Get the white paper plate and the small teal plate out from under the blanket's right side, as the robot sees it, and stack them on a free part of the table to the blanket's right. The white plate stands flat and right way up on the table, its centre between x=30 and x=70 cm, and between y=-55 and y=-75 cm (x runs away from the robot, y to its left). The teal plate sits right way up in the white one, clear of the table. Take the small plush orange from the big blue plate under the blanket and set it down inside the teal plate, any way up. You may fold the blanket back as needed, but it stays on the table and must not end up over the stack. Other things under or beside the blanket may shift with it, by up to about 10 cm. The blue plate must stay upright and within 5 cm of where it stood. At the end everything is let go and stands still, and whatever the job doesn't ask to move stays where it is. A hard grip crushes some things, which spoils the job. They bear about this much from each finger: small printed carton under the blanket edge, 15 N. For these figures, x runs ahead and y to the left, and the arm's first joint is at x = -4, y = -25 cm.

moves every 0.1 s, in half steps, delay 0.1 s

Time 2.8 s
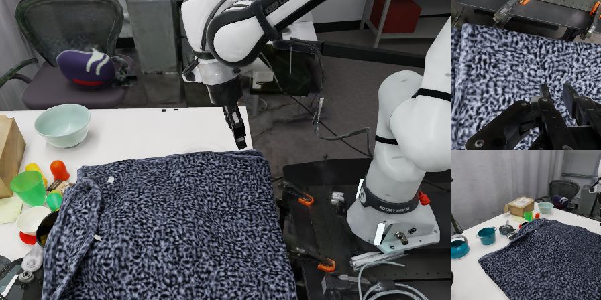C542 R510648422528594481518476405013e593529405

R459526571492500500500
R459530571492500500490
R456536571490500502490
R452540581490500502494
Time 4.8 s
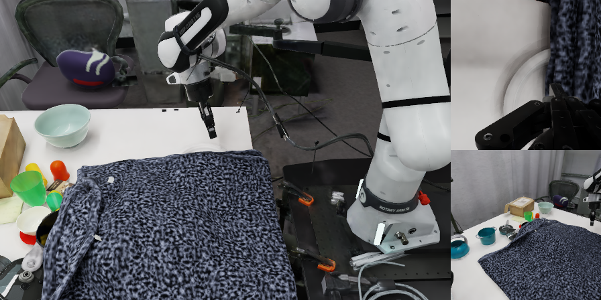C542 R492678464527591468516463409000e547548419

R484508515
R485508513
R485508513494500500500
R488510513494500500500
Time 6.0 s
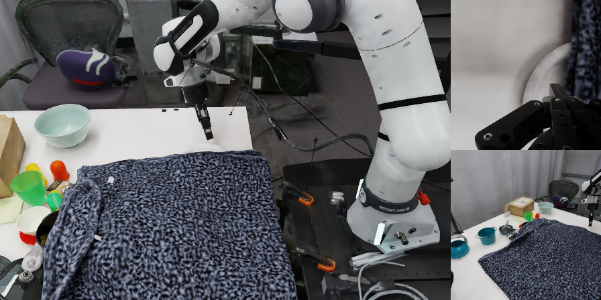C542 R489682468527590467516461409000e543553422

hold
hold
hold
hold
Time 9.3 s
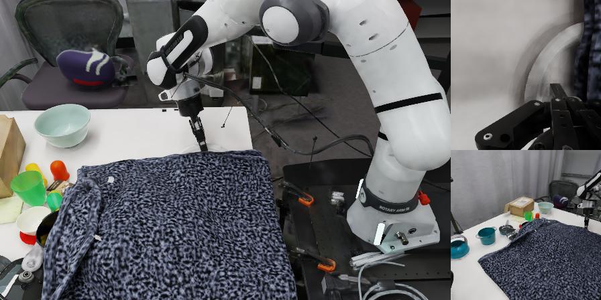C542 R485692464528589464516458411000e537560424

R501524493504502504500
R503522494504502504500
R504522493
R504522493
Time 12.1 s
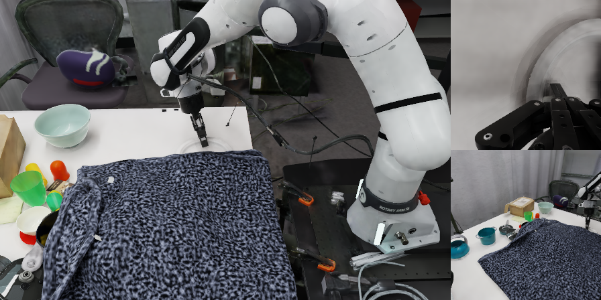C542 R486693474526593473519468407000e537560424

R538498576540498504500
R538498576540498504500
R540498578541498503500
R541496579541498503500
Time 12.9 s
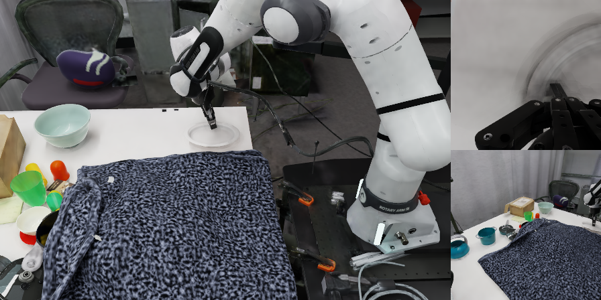C542 R492693497523597505523500403000e538558422

R525496534523500505500
R522496529521500503500
R518496519517500502500
R516494515514500502500
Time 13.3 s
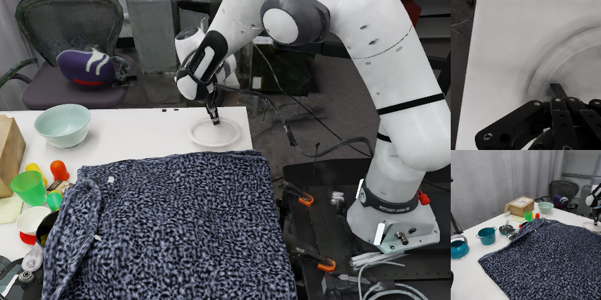C542 R494693503522597514523509403000e538558421

R513494515514500502500
R513496518514500502500
R515496519516500501500
R514496521516500501500
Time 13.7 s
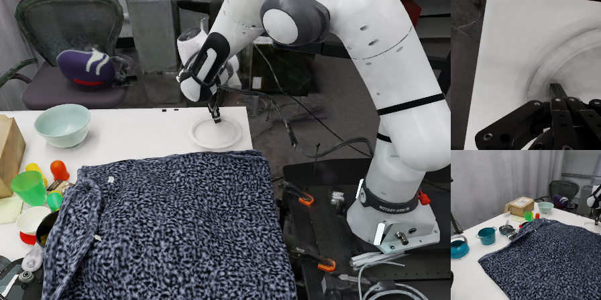C542 R495693506521596517524512404000e538558421

R510496515513500501500
R507496510511500502500
R507496504510500501500
R507496504510500501500
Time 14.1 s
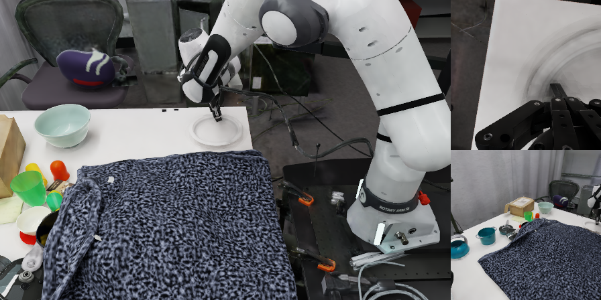C542 R496693507521596520524514404000e538558420

R507496501507500501500
R507496501507502501500
R507496501507502501500
R504496498
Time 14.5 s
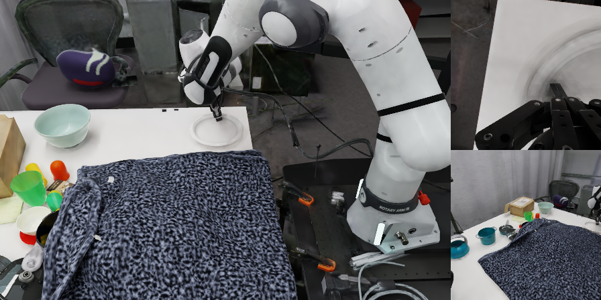C542 R496693508521595522524517404000e538558420

R503496497
R501496499
R501496499
R500496500
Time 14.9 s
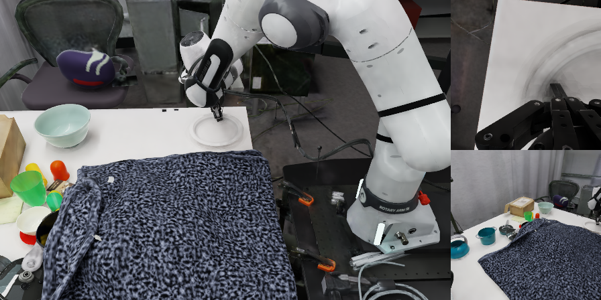C542 R496693508521595524523519405000e537558419

R499496499
R499496499
R499496499
R499496499
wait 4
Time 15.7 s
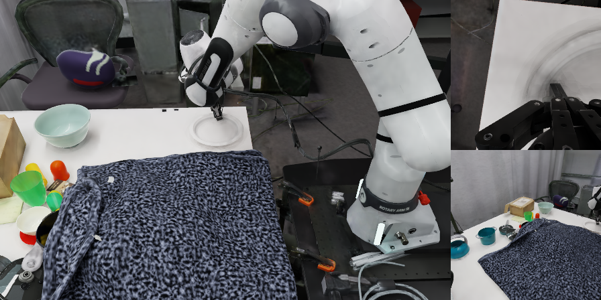C542 R496692508521595524523519405000e538556419

hold
R492486485494500500500
R483470471492500500500
R467448445482502499514
R453430424474502498506
R440436415463504499517
R435448415456506500509
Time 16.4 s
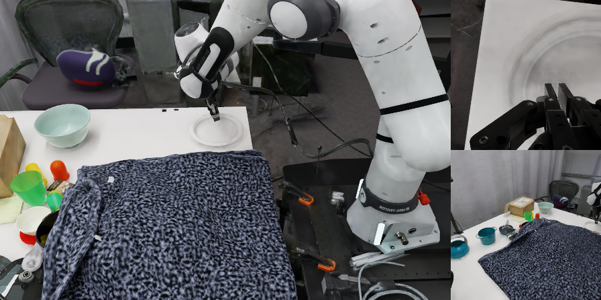C542 R492685498522597514522509403010e542553418

R433466419449506502525
R434478427446504502516
R434484430446504502529
R430488432446504502520
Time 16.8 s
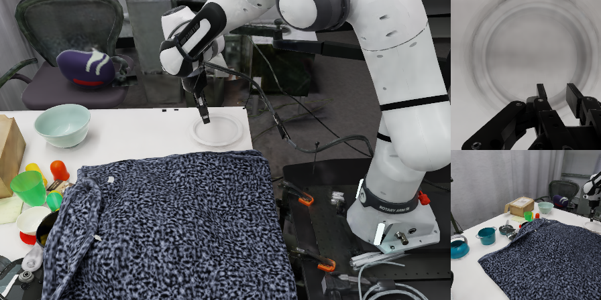C542 R484677485521597489517485403039e544552421

R425494431445504501526
R422498431445502501516
R420502431443502502529
R423504436448502503520
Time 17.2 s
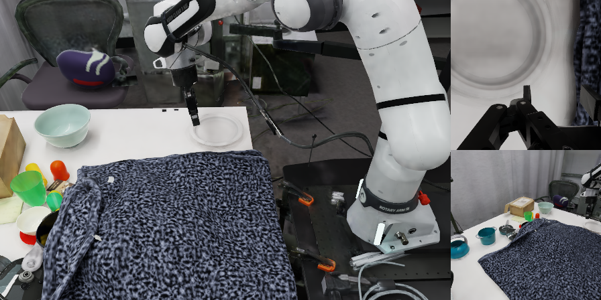C542 R477672473520591464513461409068e542556426

R436510454459500503511
R443516461459500503510
R448518462456500503509
R452520469462500503508
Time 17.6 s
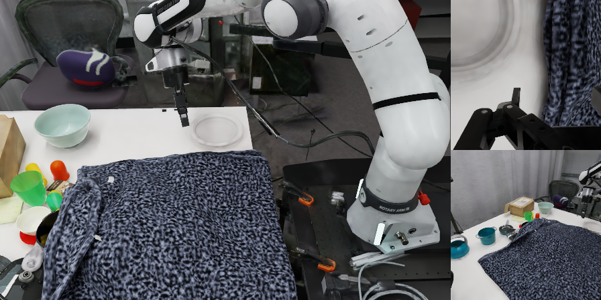C542 R471671466520582447511444418088e539562431

R459530476459502506500
R465536479458502504500
R470534483462502506500
R471536487465500506500
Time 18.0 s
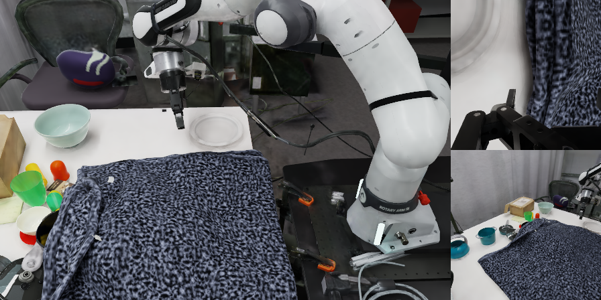C542 R469672463518572433509431428088e537570437

R471534487465500506500
R471532484463500507500
R471530487469500507500
R474530490472500507500
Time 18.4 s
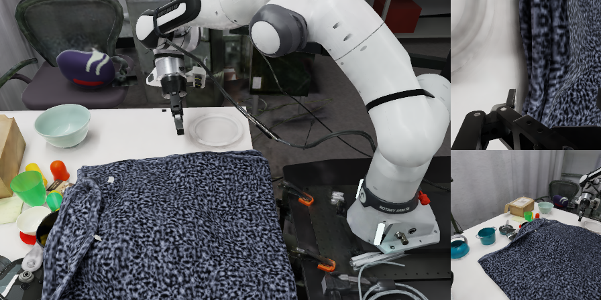C542 R468674461517562424507422438088e536578443

R475530488472500507500
R477524490478500507500
R478522491483498506500
R480518492489498506500
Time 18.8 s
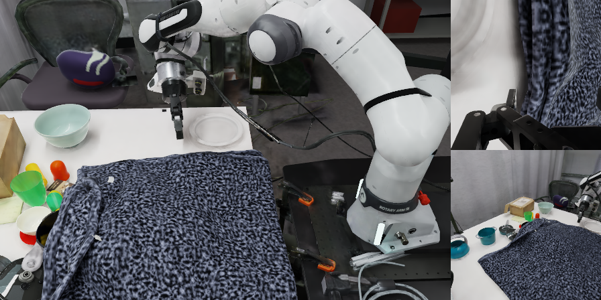C542 R468676461516556419507417444088e536584446

R478514491490498505500
R480512489490498505500
R483514489490500505500
R487518493493500505500
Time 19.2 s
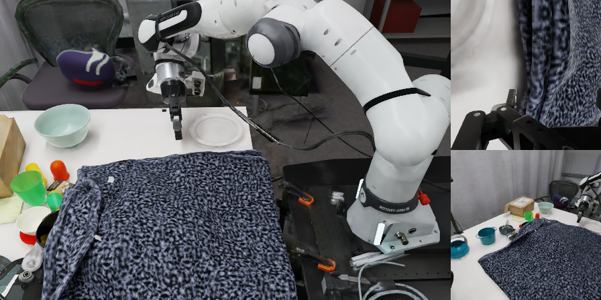C542 R466676460516554418508416446088e535587447

R490514499
R493506502
R497498503
R499496504
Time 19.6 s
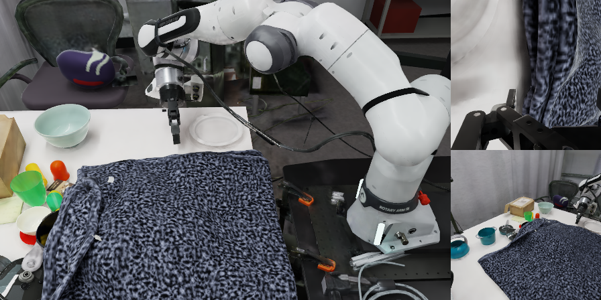C542 R465679459515553416509415448088e535590448

R501494501
hold
hold
R503500497
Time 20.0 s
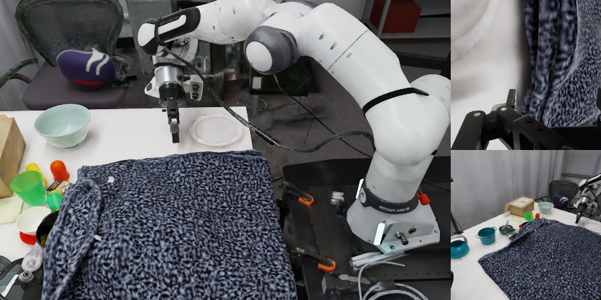C542 R465678460515553416510415448088e535590448

R503500497
R503500497
R503500497
R503500497
R503500497
R503500497
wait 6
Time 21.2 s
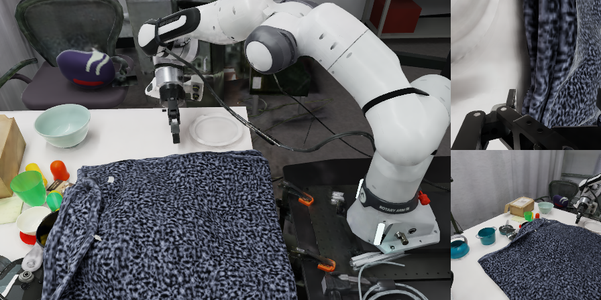C542 R465678460515553416510415448088e535590448

hold
hold
hold
hold
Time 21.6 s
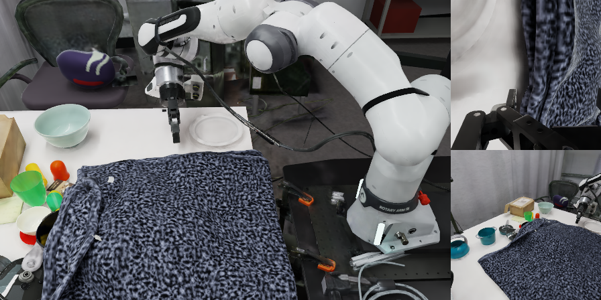C542 R465678459515553416510415448088e535589448

R499504501
R500502503
R500502503
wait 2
R512512490
R525522476
R530528468
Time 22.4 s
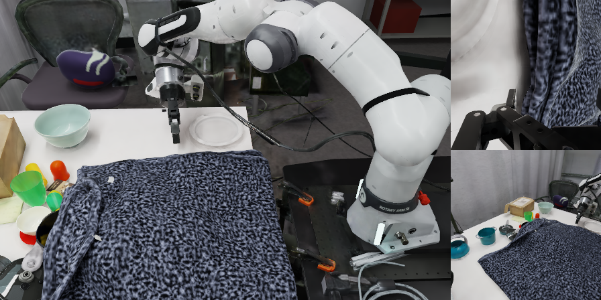C542 R466679459514553416510415448088e535588447

R534526463
R527520465
R520514470
R514508467
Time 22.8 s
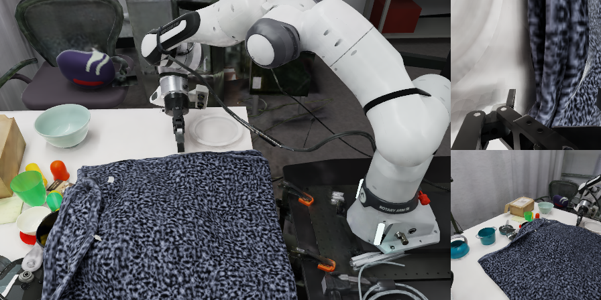C542 R469684454515553416510415448088e534584445

R511506464
R511502456
R511500450
R507496460
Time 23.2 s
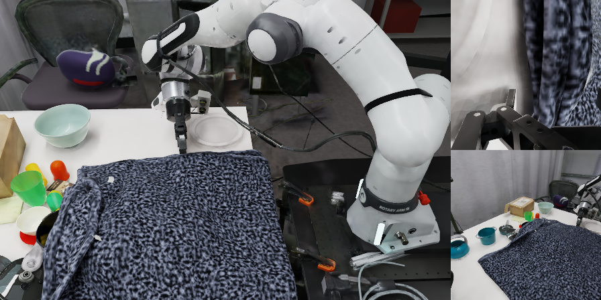C542 R471685449516553417510415448088e534581443

R504494463
R502494466
R502494469
R496494480496502502470
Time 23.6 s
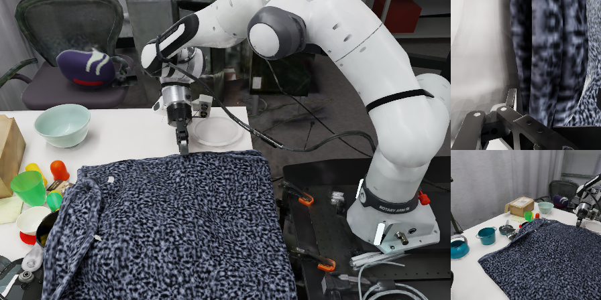C542 R473686443517554417510416447088e534577440

R493492493493502502470
R490490502490502499460
R489490506487502499460
R488490510484502499460
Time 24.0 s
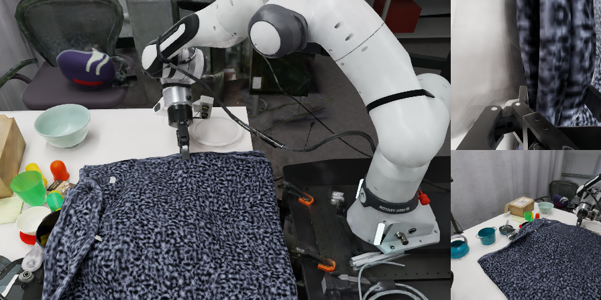C542 R473685443516553417510415448064e535576440

R485494516483502498460
R485504513489500498460
R483514509491500497460
R483518509494500497460
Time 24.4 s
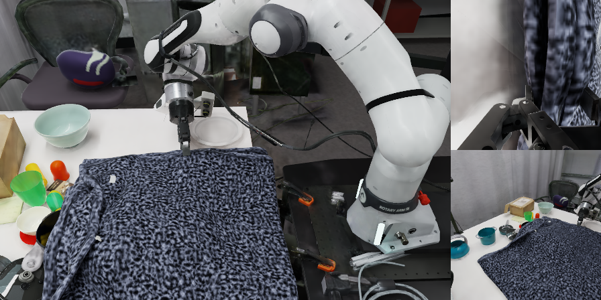C542 R474682444515549414509413452054e536577442

R485518508496500499460
R485516508496500499460
R485516508
R485516508
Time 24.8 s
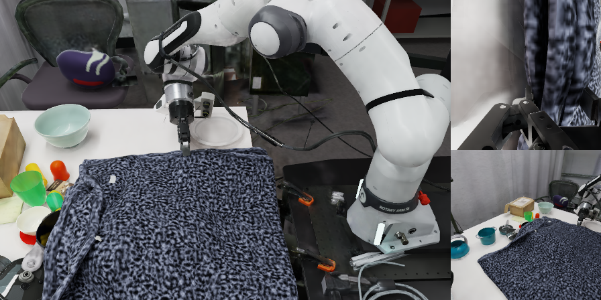C542 R473683444515548413509412453054e535578442

R485512508
R485510508
R485508508
R485508508
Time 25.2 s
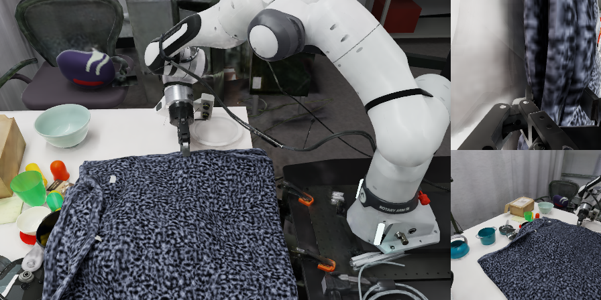C542 R473683444516546413509411455054e535580443

R485484505499500499490
R485462502496498499490
R486418495489498500490
R485382489482496502460
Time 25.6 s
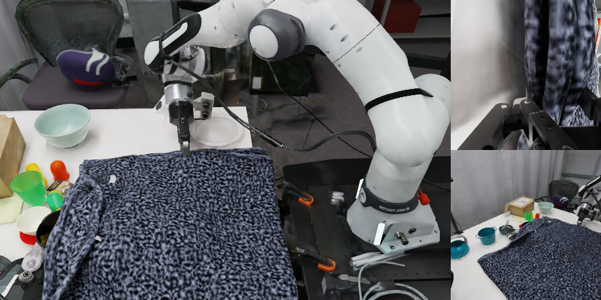C542 R474680444517544412509410457049e536579444

R485350484475494509460
R485330481472492515460
R485328478474492528466
R490322472473488538466
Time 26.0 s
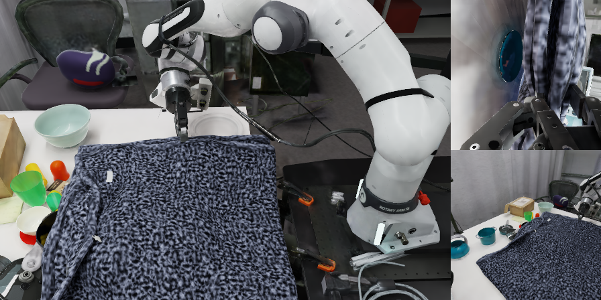C542 R472662442518534408516406468034e538576444

R495320468478486548467
R499320463482486554490
R503362470487492540490
R511356461489492539490
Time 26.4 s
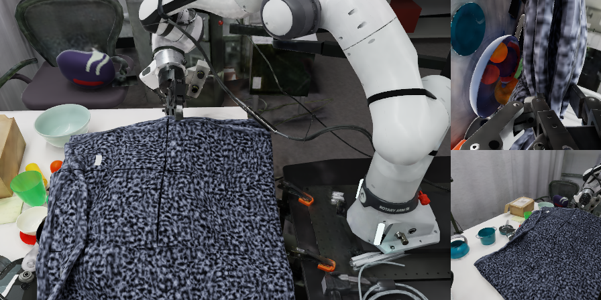C542 R470642438518531407538410477033e543568443

R515346454489492539490
R516330444489490536490
R517360455491494524490
R517358450492492523490
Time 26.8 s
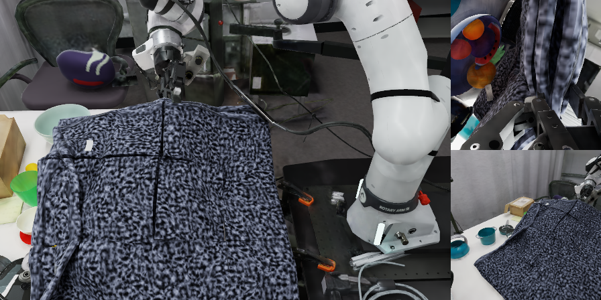C542 R470625432518532407552417481033e547559439

R519362444492492517490
R520354434491490513490
R520360423493490507490
R521366413497490503490
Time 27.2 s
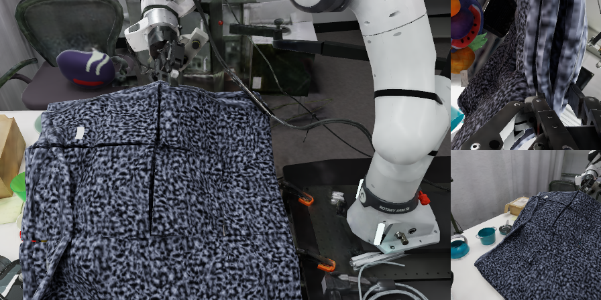C542 R470610425520532407558420485032e551552434

R520394420504492501490
R520420431508494500490
R519442447511496500490
R518460463510500498490
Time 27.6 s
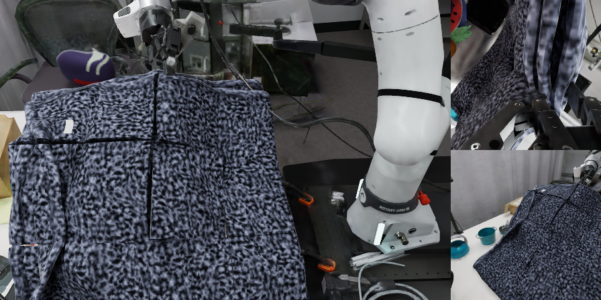C542 R470600416523536409560421484032e554547428

R516472474517500499490
R515478478525500499490
R513478480533500500490
R515478478535500500490
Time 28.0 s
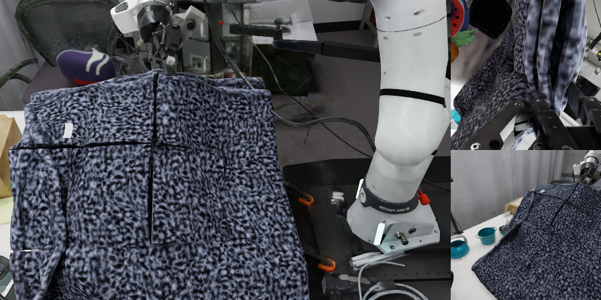C542 R471600414524543413559422477032e557544425

R513478480537500501490
R512480481538500503490
R509484484540502504490
R505488486540502504490
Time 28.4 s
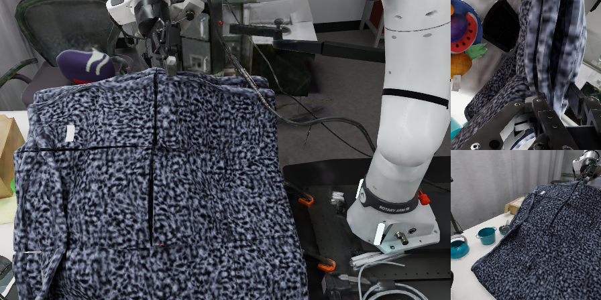C542 R472599413525557421559427466032e560541420

R504490487541502506490
R502490489540504507490
R504490490537504507490
R504490493536502506490
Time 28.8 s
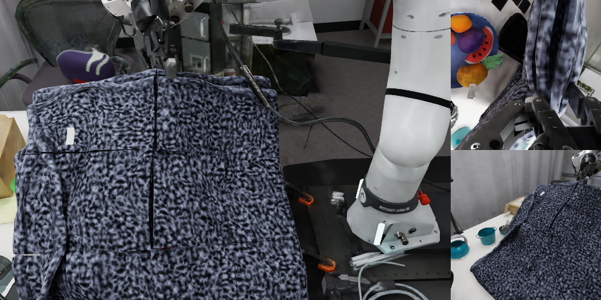C542 R472599411525568432559433455032e563538416

R504490496527502506490
R501488501519502506490
R502484504512504505490
R504480504506504505490
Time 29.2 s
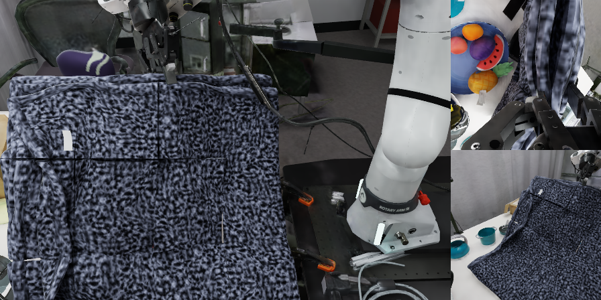C542 R472600410525575438560438449030e565536413

R506478503506504505490
R507474498504504504490
R507476498
R506484500
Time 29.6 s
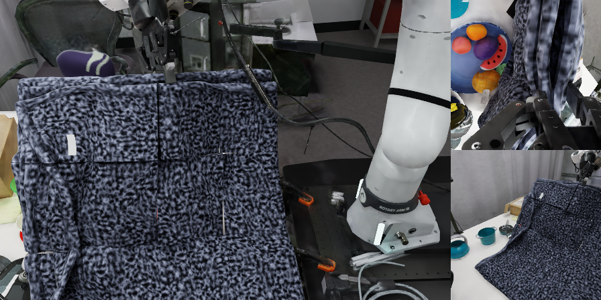C542 R472599411523576440560440447030e566536412

R503492500
hold
R497504503
R494504503
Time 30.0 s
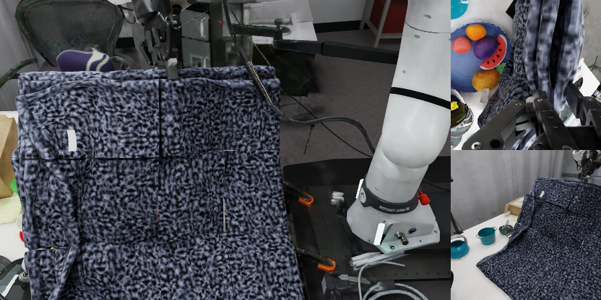C542 R473597410522577440560441446030e568535411

R496502502
R496500502
R496500502
R496500502
R496500502
R496500502
R496500502
R496500502
R496500502
hold
R497498500
R497498500
R497498500
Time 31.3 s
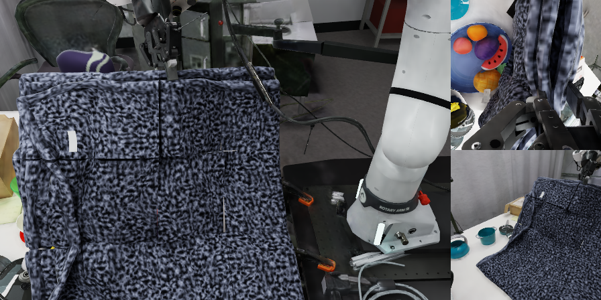C542 R473598411522577440560440446030e568535411

hold
hold
hold
hold
hold
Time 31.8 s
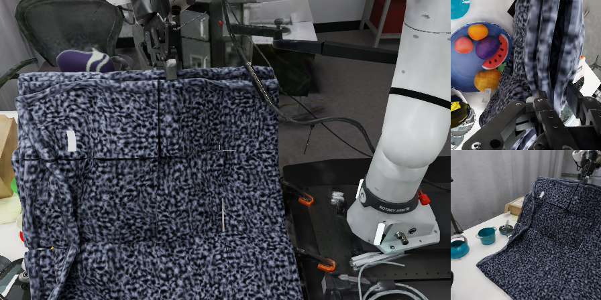C542 R472598411522577440560441446030e567535411

hold
R503498497
R504496487506500500490
R506494479513504498490
R507492463524508495490
R512490451537514493490
R518490440546518491490
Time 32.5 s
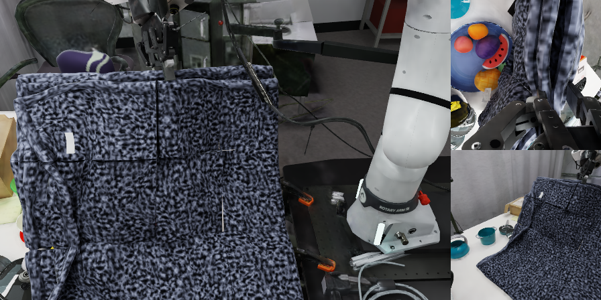C542 R471596407522580444558443442030e569534409

R523490434552522491490
R530494427556524492490
R533500424556526495490
R534504419555526497490
